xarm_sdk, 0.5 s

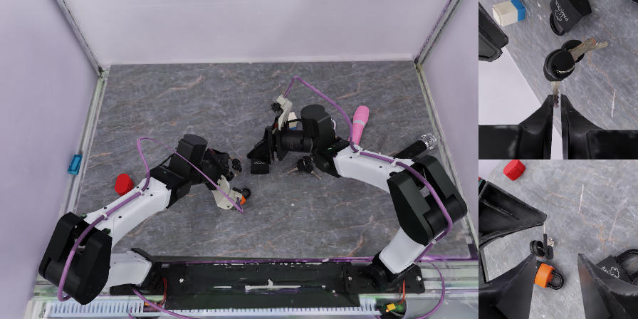R 318 21 143, 29 91 -31, 78 -41 -48, 43. L 304 100 118, 42 -63 -65, -39 52 -76, 6. Camera -160 37 979, 47 3 -88, 0 -100 -3
right.set_servo_cartesian([318.5, 20.9, 143.0, -122.6, -55.5, 9.9])
right.set_gripper_position(413)
left.set_servo_cartesian([304.2, 99.6, 117.6, -130.7, -1.7, -145.1])
left.set_gripper_position(55)

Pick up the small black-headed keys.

right.set_servo_cartesian([319.1, 30.8, 163.9, -118.2, -58.0, 7.8])
right.set_gripper_position(403)
left.set_servo_cartesian([315.5, 92.4, 157.0, -123.4, 0.7, -145.8])
left.set_gripper_position(0)
